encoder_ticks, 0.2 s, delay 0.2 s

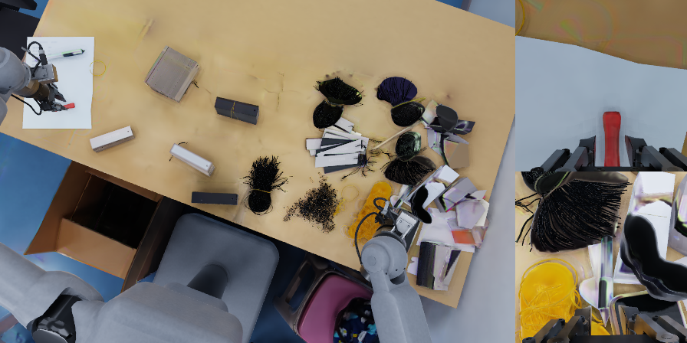R joints 15 5 -57 114 124 -37 59, 481 -449 54, 47 -26 -84, -21 -96 18, 24. L joints 114 22 -55 -69 -34 20 66, 427 603 20, -1 0 -100, -83 -56 0, 26. Camera 337 -68 1137, 10 3 -99, 36 -93 0
2221,2110,1398,3350,3456,1626,2720,24,3340,2301,1424,1262,1658,2279,2800,26

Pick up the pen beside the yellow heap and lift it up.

2225,2111,1401,3345,3458,1626,2722,25,3339,2301,1424,1262,1658,2279,2800,26
